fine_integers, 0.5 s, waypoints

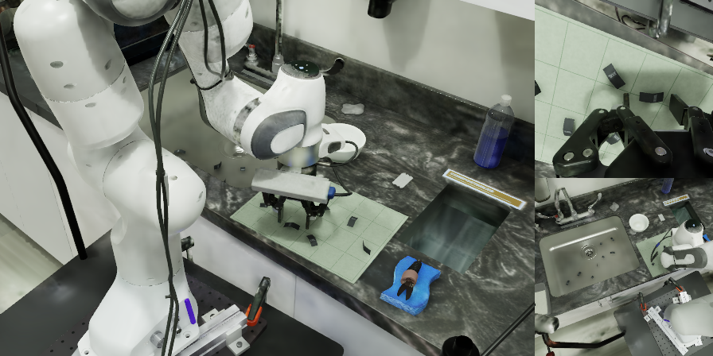R 296 -105 24, 0 0 -100, -31 95 0, 55. Camera -439 -544 830, 64 44 -63, 57 -82 1
29620,-10536,2397,-4926,31026,-52,5503

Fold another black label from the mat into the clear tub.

29294,-10193,1669,-5101,30994,-18,5417
